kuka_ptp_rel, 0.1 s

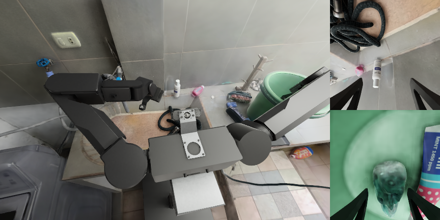R joints 45 116 32 -70 47 -17 -31, 340 -698 33, -1 -10 -99, 35 93 -10, 61. L joints 105 -36 -98 129 -69 -56 52, 491 79 218, 34 -25 -91, 57 82 0, 74. Torso joints 12. Base. Camera -13 107 781, 58 -10 -81, -18 -98 0

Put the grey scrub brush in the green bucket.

R: GRIP(64.0)
L: GRIP(74.2)
